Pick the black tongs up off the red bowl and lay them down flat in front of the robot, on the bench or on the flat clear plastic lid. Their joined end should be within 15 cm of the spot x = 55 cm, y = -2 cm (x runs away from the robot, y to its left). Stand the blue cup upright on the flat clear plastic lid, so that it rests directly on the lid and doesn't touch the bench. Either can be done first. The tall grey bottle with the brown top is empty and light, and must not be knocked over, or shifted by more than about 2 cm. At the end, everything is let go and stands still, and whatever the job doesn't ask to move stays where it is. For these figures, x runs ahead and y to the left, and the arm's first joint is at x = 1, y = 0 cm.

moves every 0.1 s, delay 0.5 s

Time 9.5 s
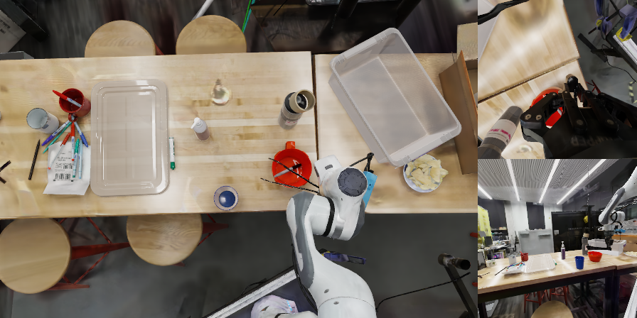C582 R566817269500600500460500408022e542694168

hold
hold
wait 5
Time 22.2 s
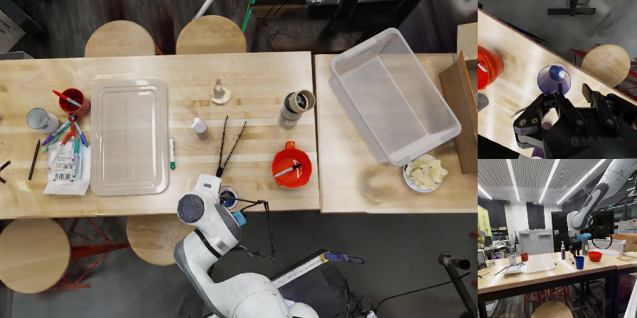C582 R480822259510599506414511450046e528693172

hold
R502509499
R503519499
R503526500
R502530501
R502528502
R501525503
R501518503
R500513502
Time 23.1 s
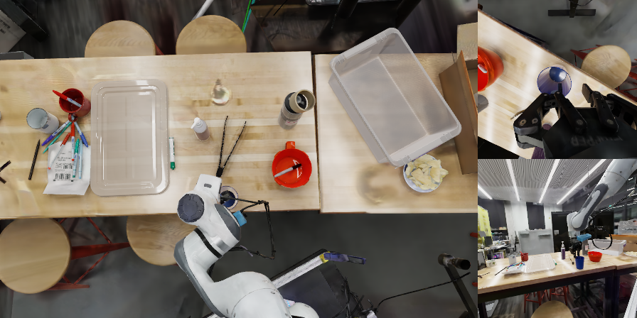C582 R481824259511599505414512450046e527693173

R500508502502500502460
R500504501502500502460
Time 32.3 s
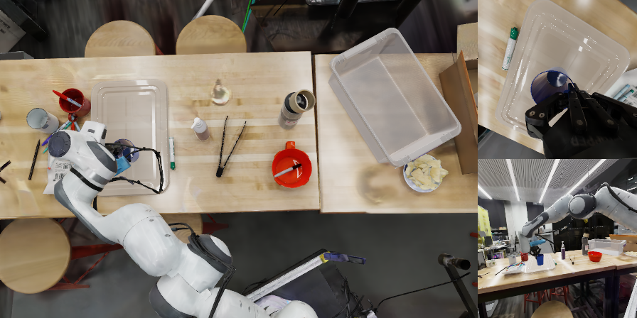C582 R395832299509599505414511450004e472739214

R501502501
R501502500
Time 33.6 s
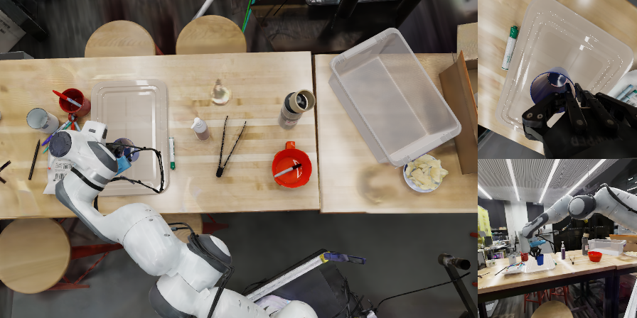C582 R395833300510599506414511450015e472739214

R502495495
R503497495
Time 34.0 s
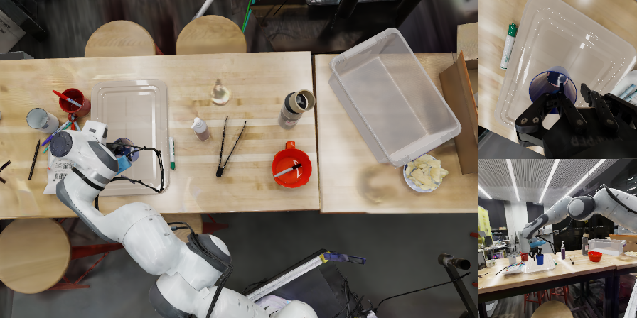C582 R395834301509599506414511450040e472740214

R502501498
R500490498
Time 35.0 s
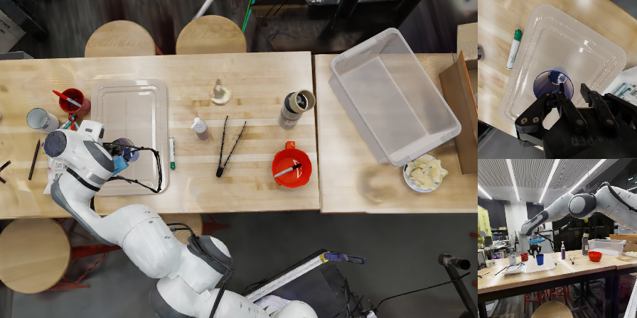C582 R395828299511599505414512450040e472738213

R496505504
R496506504
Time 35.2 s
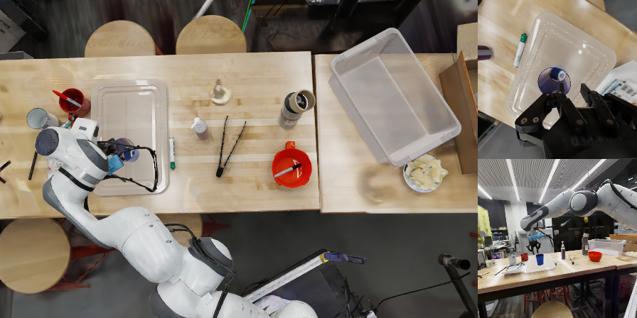C582 R394819298511599505414512450040e473736212

R496506504
R496505504
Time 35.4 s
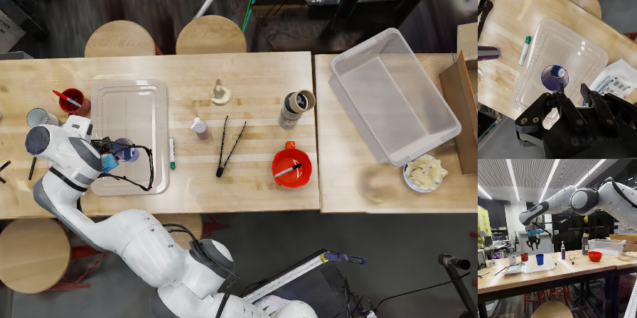C582 R394809297510599505414512450040e474734211

R496504504
R496502504
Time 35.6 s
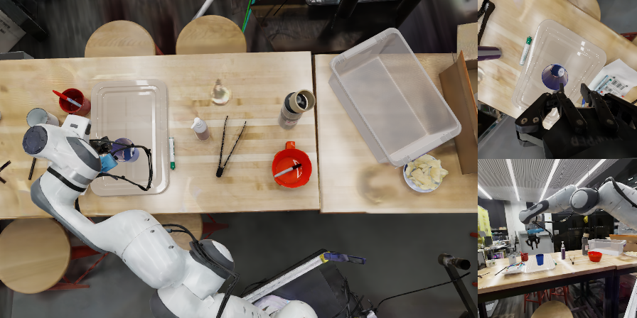C582 R393806297510599505414511450040e474733211

R498500503
R499499502
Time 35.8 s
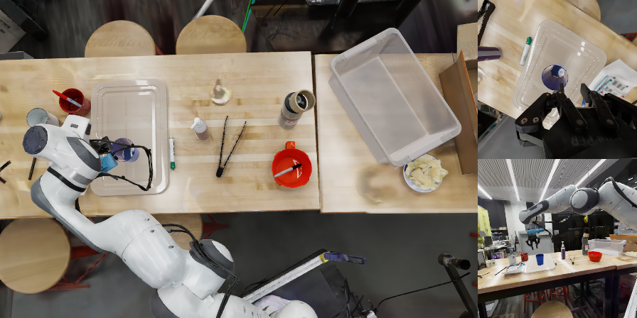C582 R394807297511599505414512450040e474734211

hold
hold
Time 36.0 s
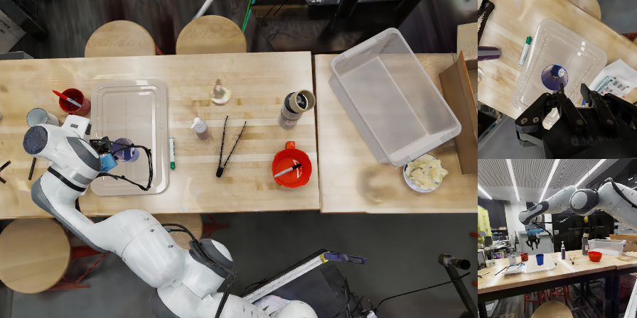C582 R393808297511599505414512450040e473735212

hold
hold
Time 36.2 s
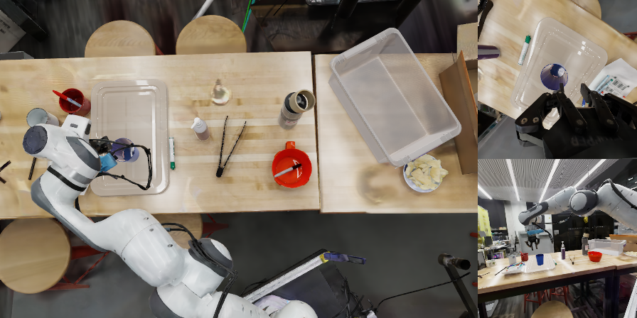C582 R393808298511599505414512450040e473735212

hold
hold
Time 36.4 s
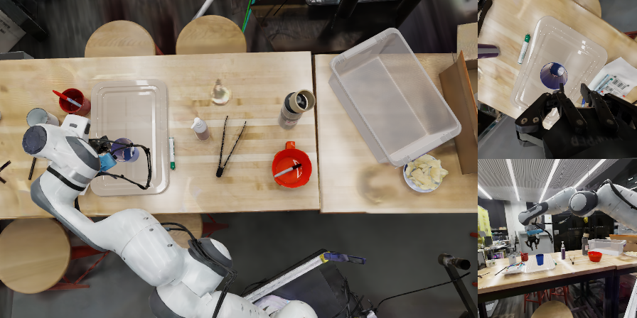C582 R392808298510599506414512450040e473736212

hold
hold
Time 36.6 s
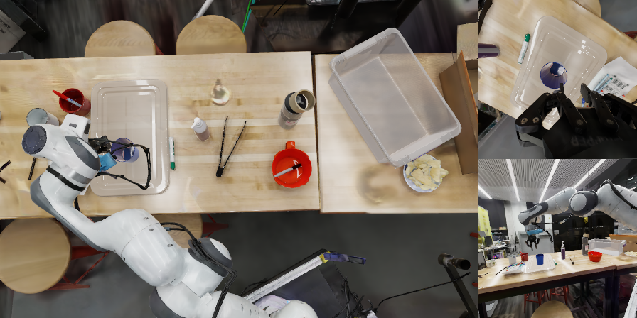C582 R392808298510599506414512450040e473736212

hold
hold
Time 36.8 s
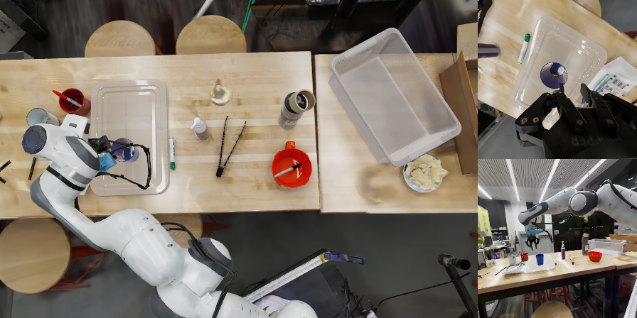C582 R392808298510599506414512450040e473736212

hold
hold
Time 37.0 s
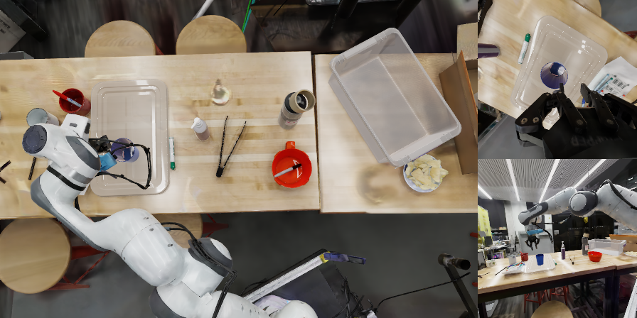C582 R392808299510599506414512450040e473736212

hold
hold
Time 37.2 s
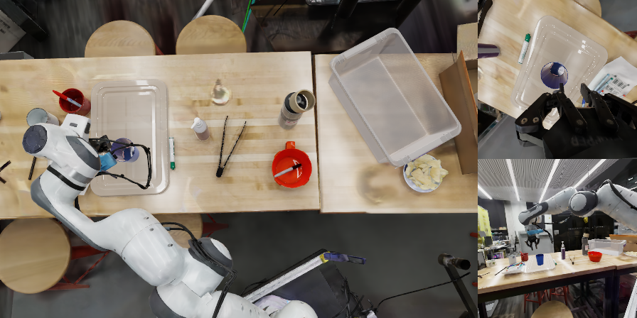C582 R392808299510599506414512450040e473736212

hold
hold
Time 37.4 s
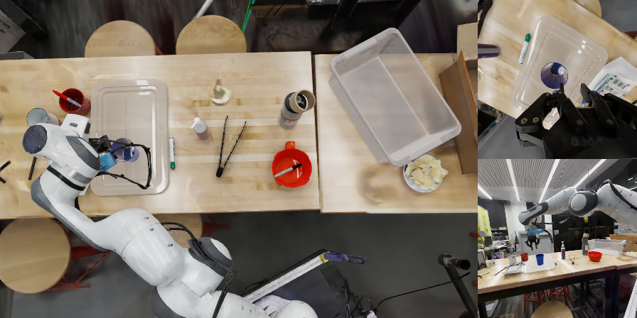C582 R392808299510599506414512450040e473736212

hold
hold
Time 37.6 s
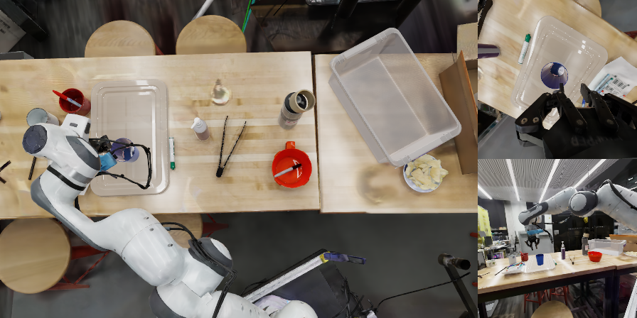C582 R392808299510599506414512450040e473736212

done
